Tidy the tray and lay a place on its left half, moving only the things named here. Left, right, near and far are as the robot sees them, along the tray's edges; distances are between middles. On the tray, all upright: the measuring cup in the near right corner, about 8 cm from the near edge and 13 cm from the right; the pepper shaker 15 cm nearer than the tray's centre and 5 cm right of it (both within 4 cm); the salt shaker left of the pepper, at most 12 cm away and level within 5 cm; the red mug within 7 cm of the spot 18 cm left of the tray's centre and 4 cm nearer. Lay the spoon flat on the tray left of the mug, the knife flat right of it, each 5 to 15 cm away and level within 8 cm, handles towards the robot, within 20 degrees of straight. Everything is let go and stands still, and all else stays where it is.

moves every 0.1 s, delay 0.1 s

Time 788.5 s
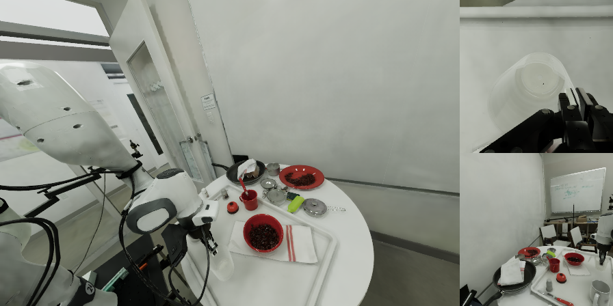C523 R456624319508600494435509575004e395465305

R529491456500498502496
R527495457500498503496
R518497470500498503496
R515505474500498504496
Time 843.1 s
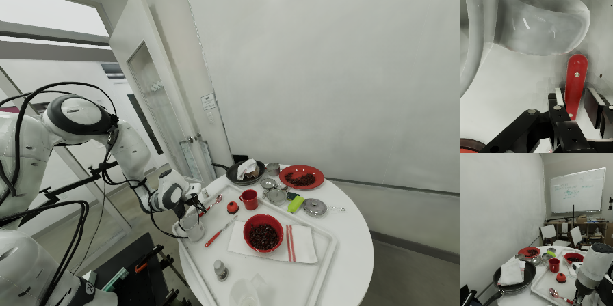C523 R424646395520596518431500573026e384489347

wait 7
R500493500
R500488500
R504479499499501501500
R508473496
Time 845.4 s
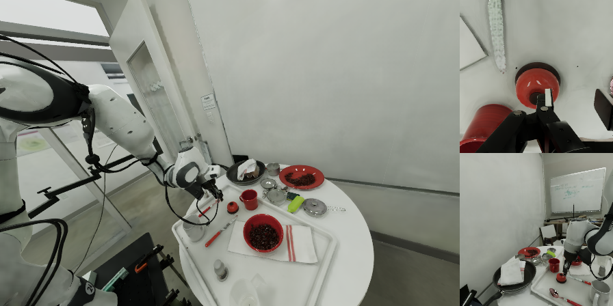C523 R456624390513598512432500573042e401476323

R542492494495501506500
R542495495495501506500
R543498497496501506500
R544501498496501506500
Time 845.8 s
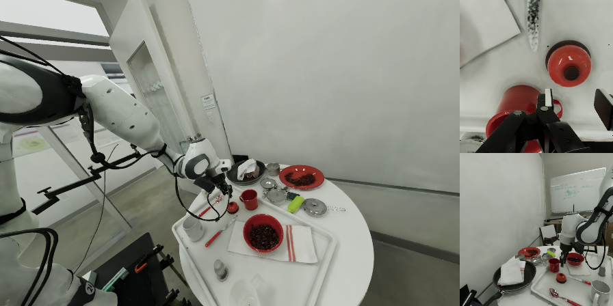C523 R469619387511599508432502573042e406476320

R544503498496502507500
R544504499496502507500
R544503500497502507500
R541503501497501507500
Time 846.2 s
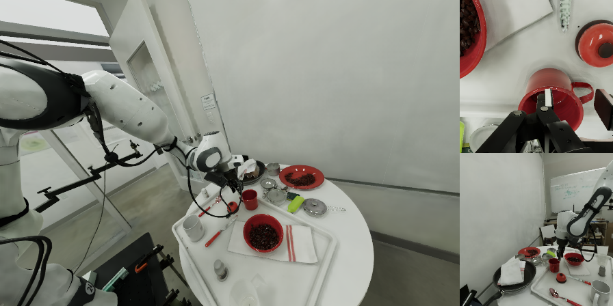C523 R483616384508600505432502573042e411479318

R531505502498501506500
R525506503498501506500
R520507504498501505500
R517506504498501505500
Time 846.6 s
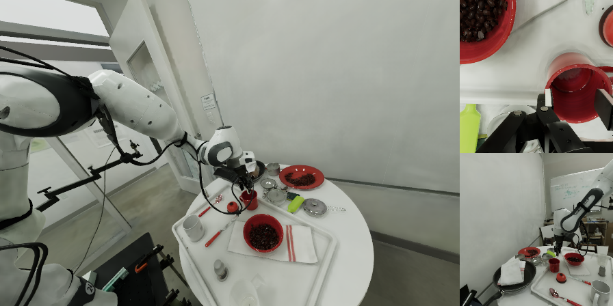C523 R494614383506600503432502573042e415483318

R515506504499501505500
R513506503499502505500
R509508502499502505500
R507508502499501504500
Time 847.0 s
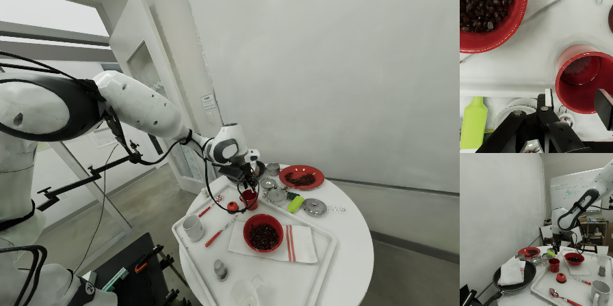C523 R499613383505600502432502573042e417485319

R506508503499501504500
R506507503499501504500
R507506502499501504500
R505507502499501504500
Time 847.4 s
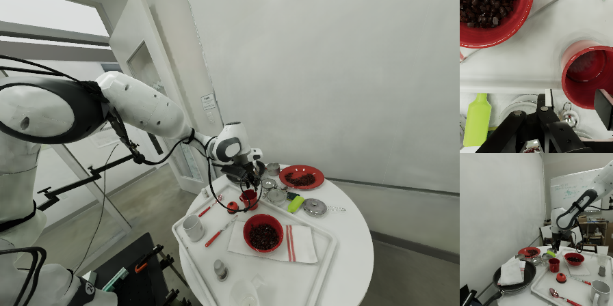C523 R501613383504600501432502573042e419487319

R502508502499502504500
R500509503499502504500
R498509503499502504500
R497509503499501504500
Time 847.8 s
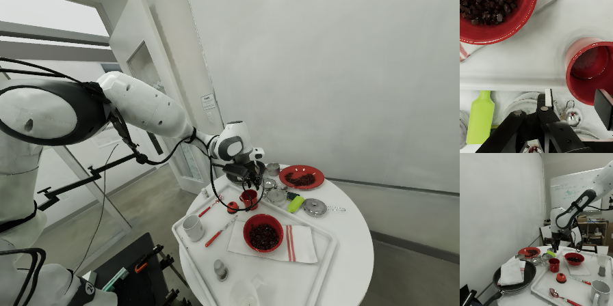C523 R503612382504600501432502573042e419488319

R497509503499501504500
R498508503500501503500
R499506503
R499503502
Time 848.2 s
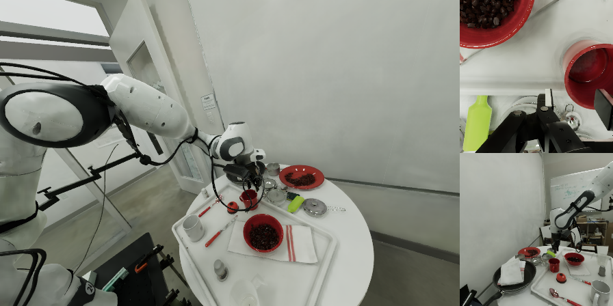C523 R502614383501600500433500574042e420489319

hold
R499498501
R499498500
R499498499
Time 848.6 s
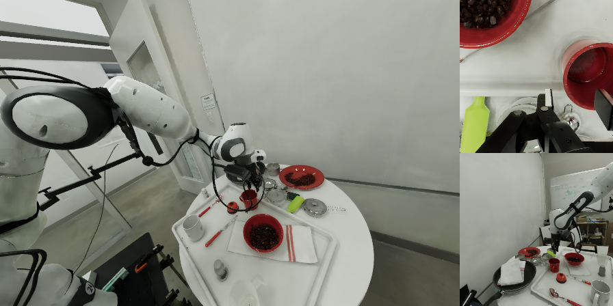C523 R502615383500600501433500574042e421490320

R499499499
R499499499
R499499499
R499499499
R499499499
R499499499
R499513499
R499528499
R500541499
R501550500
R505547502
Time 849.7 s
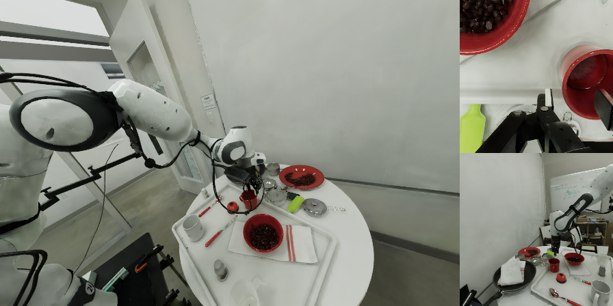C523 R501620383498600500433499574042e422492321

R507540503
R509528504501500497500
R511519505501500497500
R511511505501500496500
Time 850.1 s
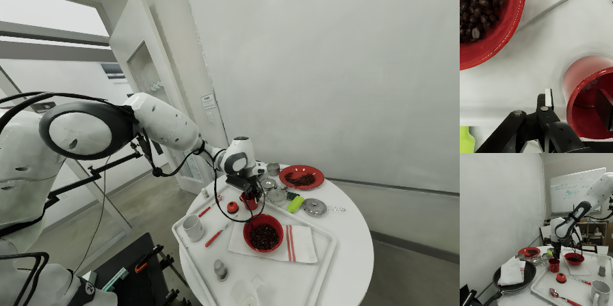C523 R500631382497600500433499574042e425497322

R511507504501500496500
R510506504501500496500
R509505503501500497500
R509506503501500497460
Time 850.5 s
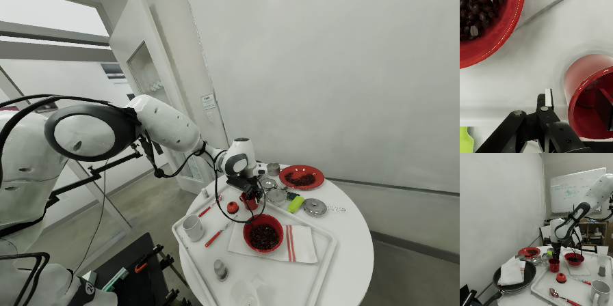C523 R500632382498600500433499574042e425499323

R509506503501500497460
R507506503500500497462
R505505502500500498472
R503503501500500499481
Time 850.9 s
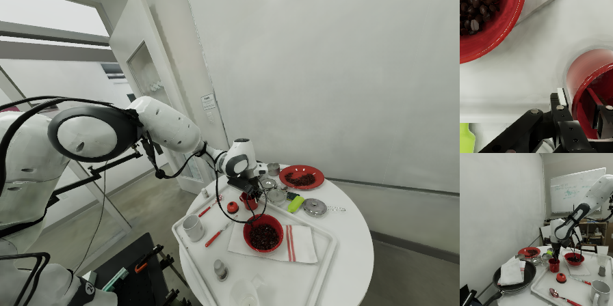C523 R502633383500600501433499574014e426499323

R501500500500500499491
R501500500500500500492
R501500500500500500492
R501500500500500500492
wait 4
R501494500
R501488500
R499479499
R497469499
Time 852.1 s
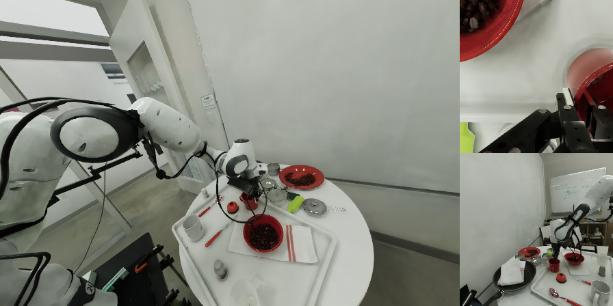C523 R502633383500600501433500574008e425500324

R492462497500499500492
R487458495
R485464494
R483473493
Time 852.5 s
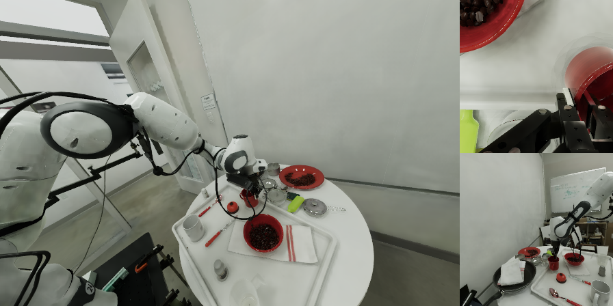C523 R503627384502600502432500574008e424497323

R483483491
R483489491498500503492
R484491491498500503492
R487491493
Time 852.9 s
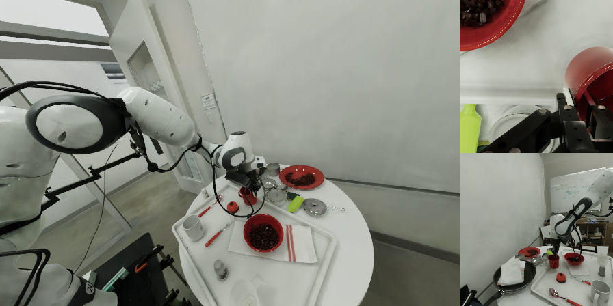C523 R502624384502600501432500573008e422494322

R491491495
R495493497
R499497498
hold
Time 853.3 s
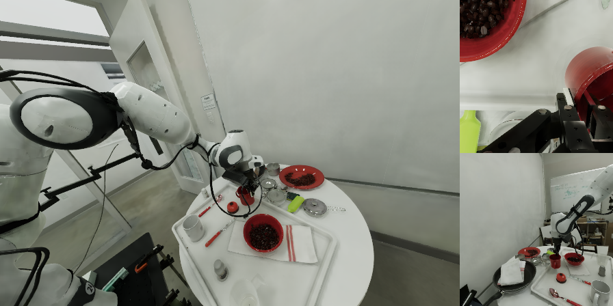C523 R498621382500600500432500573008e421491321

R502503500
R503503501
R503503502
R503503502
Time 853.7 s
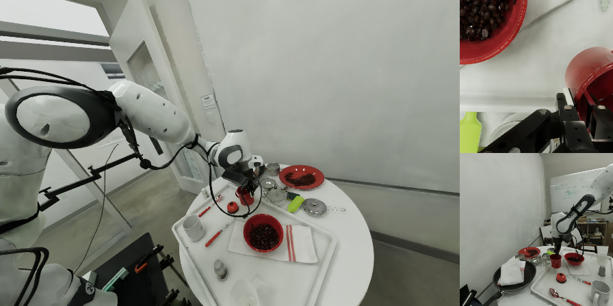C523 R498621382500600500432500573008e421490321

R503503502
R503503502
R503503503
R503503503
R503502503
R503501502
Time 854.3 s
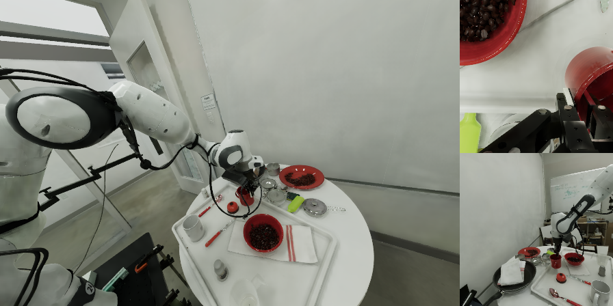C523 R498622382500600500432500573008e421491321

R503500502
R502500501
hold
hold
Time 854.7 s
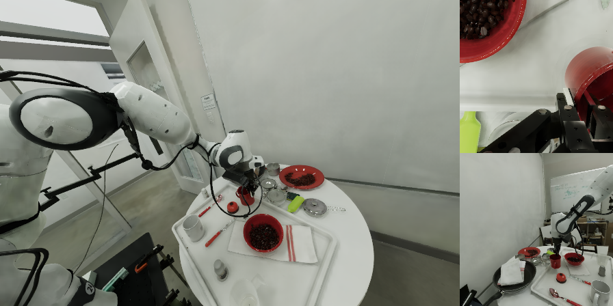C523 R499622382500600500432500573008e421491321

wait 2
R489490498
R478481497500499499492
R466474494
R456469490500498499492
R448469485
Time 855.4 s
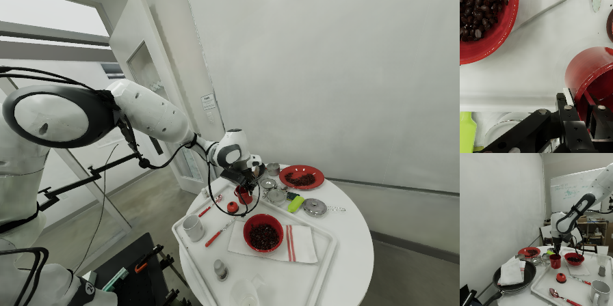C523 R495619383499600501432499573008e419488320

R444472483499497499492
R441479481
R440485481
R441493481500498498492
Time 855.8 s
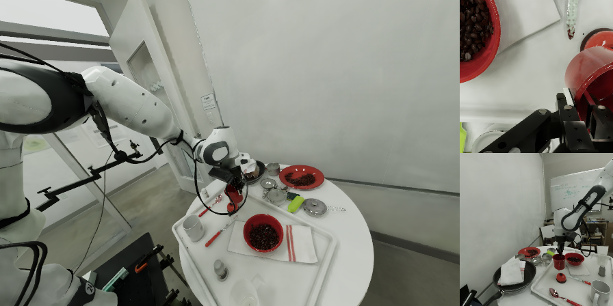C523 R482614382499600500430499572008e412480317

R441498481
R443503482
R445507483500498498492
R449512484
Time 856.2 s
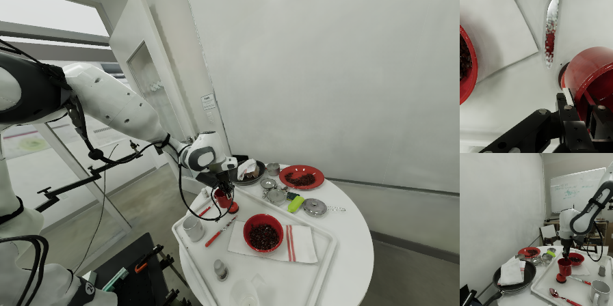C523 R467615379499600500429499570008e406474316

R452516485500498498492
R466510488
R473513489
R480513491
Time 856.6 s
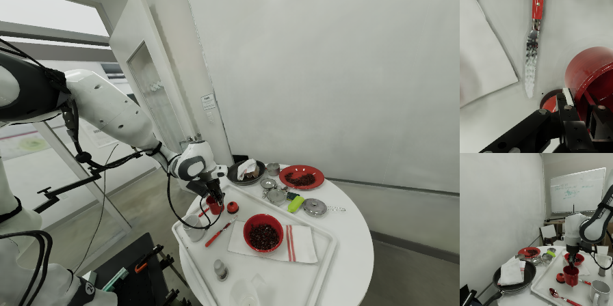C523 R455621377498600500428499569008e403473316

R483515492500499498492
R487513493
R491514494
R495514495
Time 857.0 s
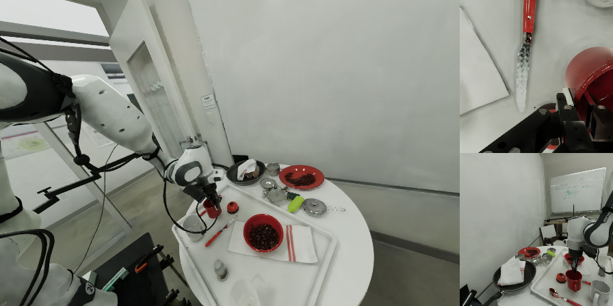C523 R450626376498600500427499569008e403474318

R497513495500499497492
R498512495
R498511495
R498510495
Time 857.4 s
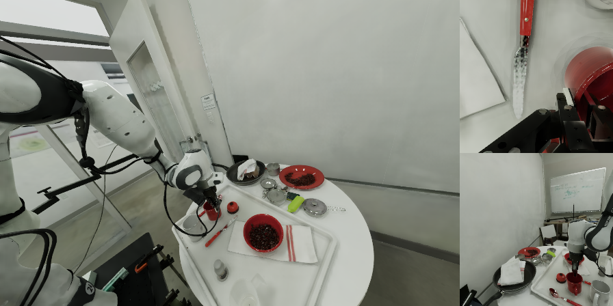C523 R449629376499600500427499568008e405476319

R499509495
R500509495
R501506496
R501503496
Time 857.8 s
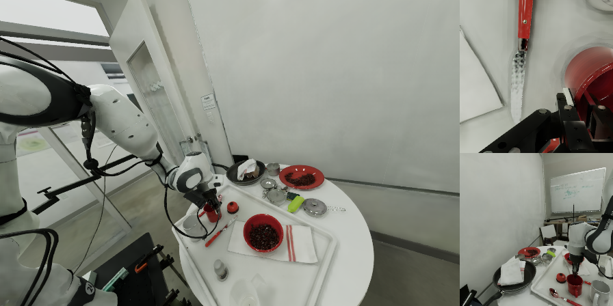C523 R449632376499600500427499568008e406477321

R501501497
R501501497
R501501497
R501501497
R500501496
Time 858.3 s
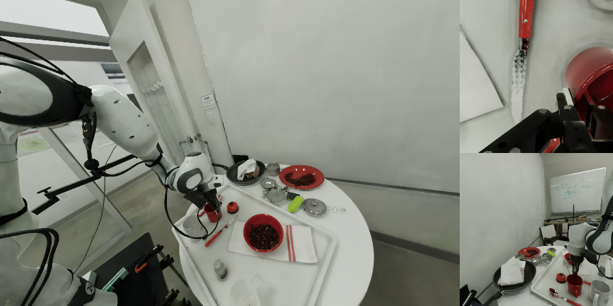C523 R449633376500600500427500568008e406477321

R499501496
R498501496
R498501496
R498501496
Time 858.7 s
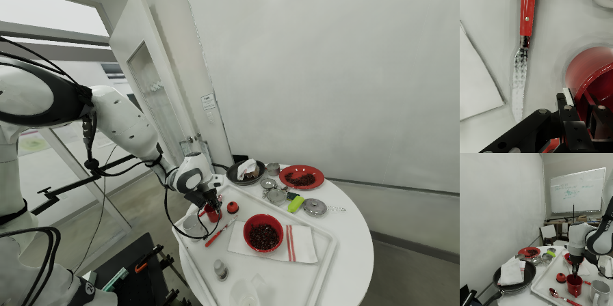C523 R449633376501600500426501568008e405477322

R498501496
R498501496
R498501496
R498501496500500501528
R498501496500500501528
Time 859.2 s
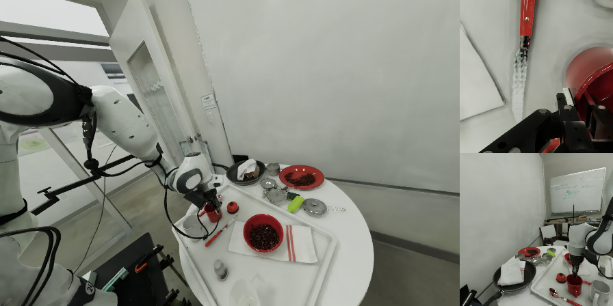C523 R449633376501600500427501568008e405477322

R498501496500500501527
R500500498500500500518
R501499500501500500508
R501498501
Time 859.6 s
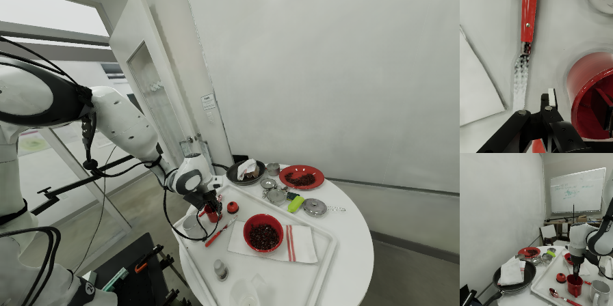C523 R449633375501600500427501568036e405477322

R501498501
hold
hold
hold
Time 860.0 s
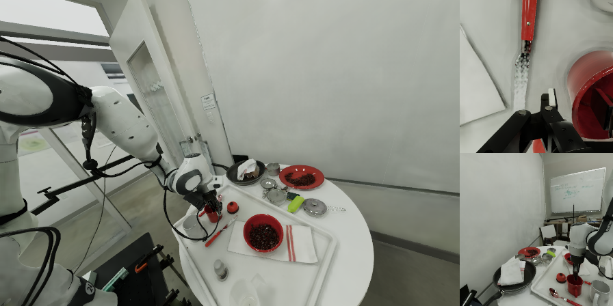C523 R449633375501600500427501568035e405477322

hold
R499499501
R499493501
R499487501
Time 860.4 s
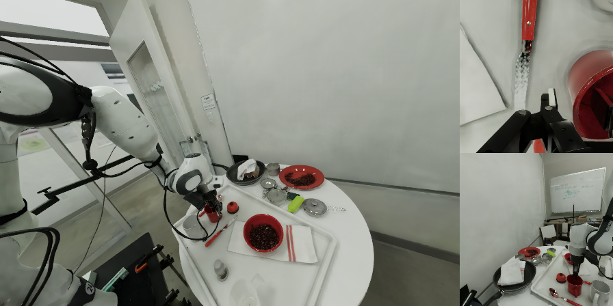C523 R449633375501600500427500568035e405477321

R499478502500497500500
R497470502499494500500
R491465508498490501500
R486463514498487501500
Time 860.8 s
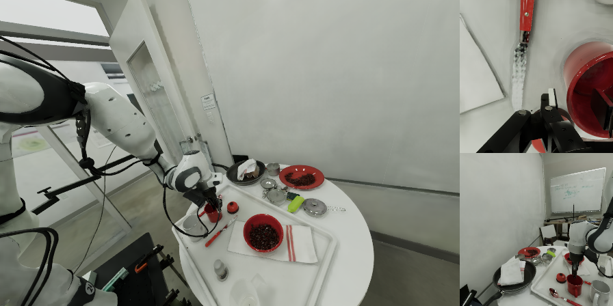C523 R450629377502600502425500566035e404475320

R481467523498484501500
R478472529498483502500
R477480534497483502500
R477486538497483501500
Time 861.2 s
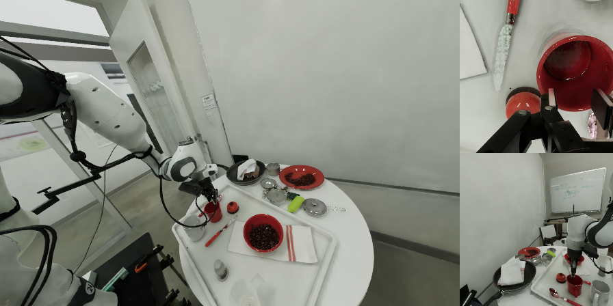C523 R445620385502600503417500555035e399471318

R478491540497482501536
R478495542496482501536
R479500543496482501532
R480504544496482500523
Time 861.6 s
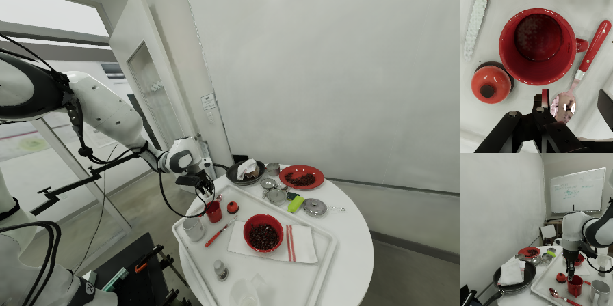C523 R437616396501600503409499541052e397471320

R480507545497482500514
R480509545497482501505
R480510546496482501500
R481510545496482501500
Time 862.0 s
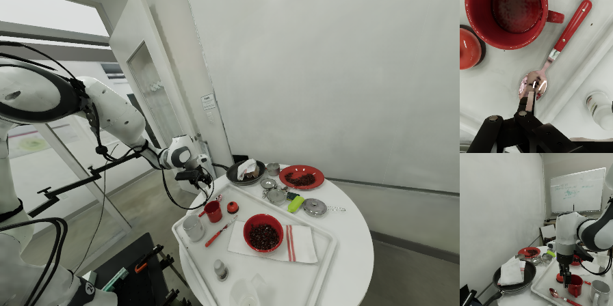C523 R430616409501600504403500525071e397474325

R488509534496486500500
R489509531496487500500
R491509527496488500500
R491508526497489500500
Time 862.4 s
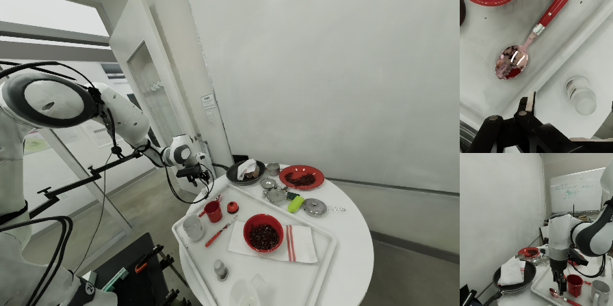C523 R425616419500600503401500512071e397478330

R492508522497491500500
R493508519496492500500
R494507516496493500500
R495507514496493500500
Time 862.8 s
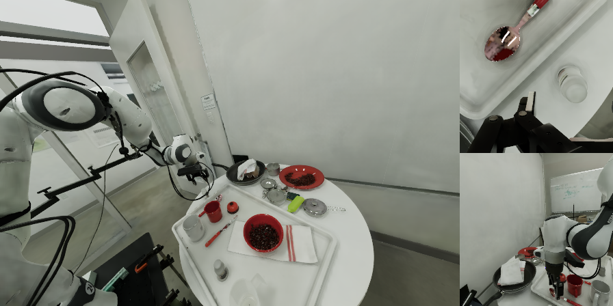C523 R423617424500600504400499505071e398480332

R495506513497494499500
R495507512497494499500
R495507511496494499500
R494506512496494500500
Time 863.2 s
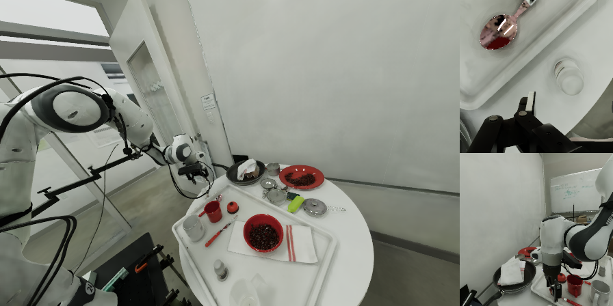C523 R421617428500600504400500501071e398482334

R496506509496495500500
R498506507496496500500
R499506504496497499500
R499506502497498499500
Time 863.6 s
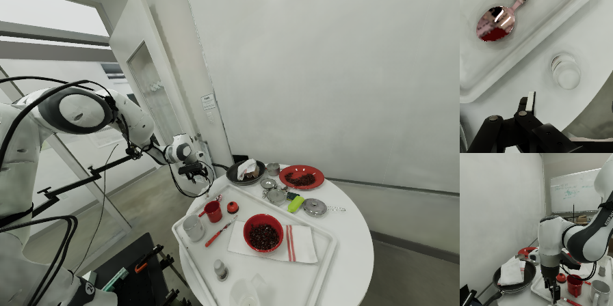C523 R420617430499600503400500498071e398483335

R499506502497498499500
R499505502497498499500
R499505502497498500500
R501504502
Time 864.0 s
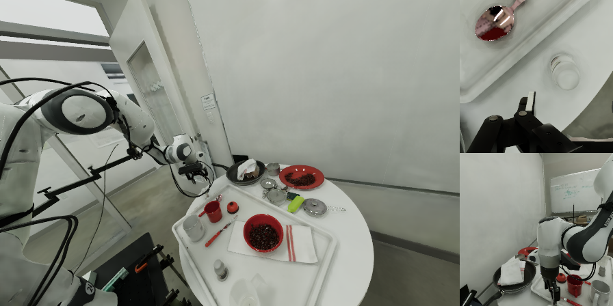C523 R420618430500600502400500497071e398484336

R502502501
R503501500
hold
hold
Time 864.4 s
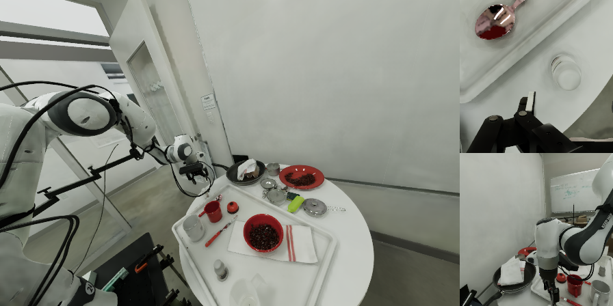C523 R420619431500600501400500496071e398485337

R499499499
R498499499
R498499499
R498499499
R498499499
R499499499
R499499499
R497513499
R496528500
R496542500
R497552502
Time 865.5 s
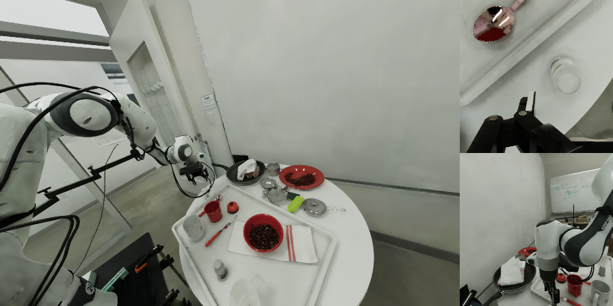C523 R419622430499600499400499496071e398486338

R500545506
R502535508502501498500
R504526510503502498500
R505522511503502498500
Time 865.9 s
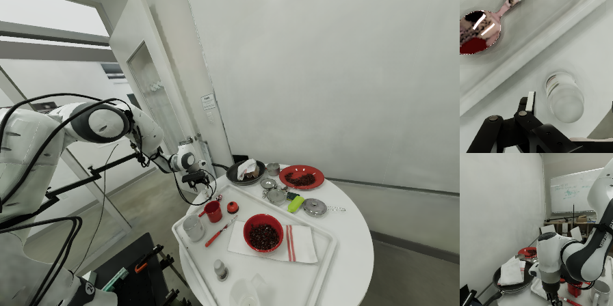C523 R418634428498600498400498494071e400492343

R505519510503502498500
R504517509503503498500
R504513509503503498500
R503509509503503498500
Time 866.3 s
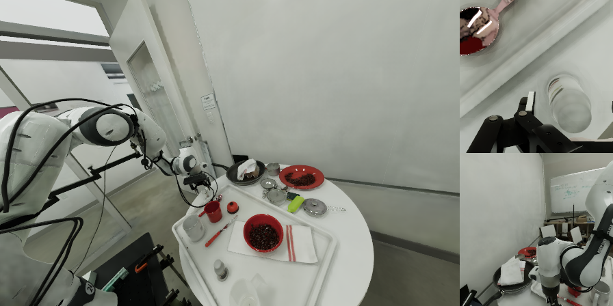C523 R418638428498600498400498494071e401495344

R503506509503502498500
R503505508503502498500
R503504508503502498460
R503505506502502498460
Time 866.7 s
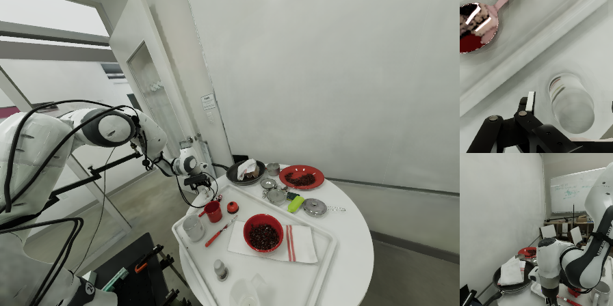C523 R418639429499600499400499495069e401496345

R502504504501502499460
R501502502501501500460
R500500501500500500460
R500499500500500500460
